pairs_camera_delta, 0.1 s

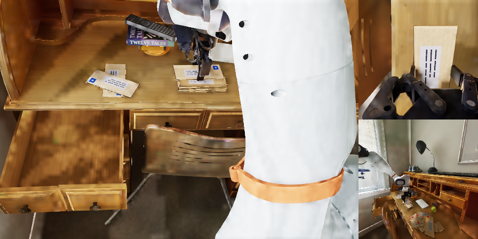R 61 -157 1001, -11 64 76, -16 -77 62, 69. Camera 713, 11 -64 -76

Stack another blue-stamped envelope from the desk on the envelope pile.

position x=+12 y=+6 z=+8 rotation rx=-0.4 ry=+2.0 rz=+2.2 grip=-29
